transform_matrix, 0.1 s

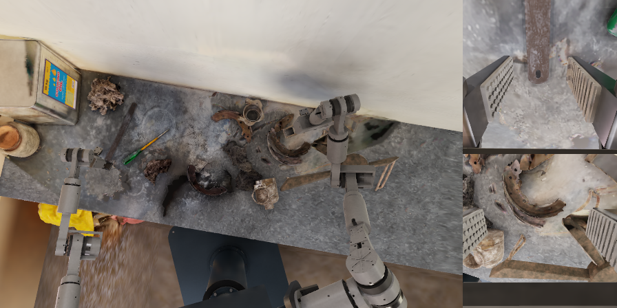R 454 -411 287, 0 -1 -100, 3 -100 1, 81. L 573 381 43, 1 0 -100, -65 -76 0, 48. Camera 318 -123 1488, 10 -2 -99, -26 -97 -1
right matrix: 1.000 0.029 -0.001 0.454 0.029 -1.000 -0.005 -0.411 -0.001 0.005 -1.000 0.287; gripper: 0.081
left matrix: 0.758 -0.652 0.007 0.573 -0.652 -0.758 -0.001 0.381 0.006 -0.004 -1.000 0.043; gripper: 0.048

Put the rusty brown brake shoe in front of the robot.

right matrix: 1.000 0.028 0.000 0.454 0.028 -1.000 -0.006 -0.411 -0.001 0.006 -1.000 0.286
left matrix: 0.759 -0.651 0.006 0.572 -0.651 -0.759 -0.001 0.381 0.005 -0.003 -1.000 0.056; gripper: 0.057
